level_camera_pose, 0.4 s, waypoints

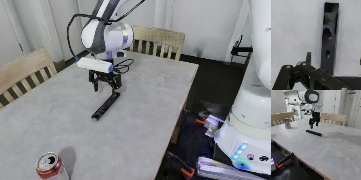R -136 489 645, -6 98 -17, -92 2 40, 88. Camera 558, 0 59 81, 100 0 0
R466622411494598483408502540088

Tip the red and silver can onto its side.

R455605372486579440403503526088
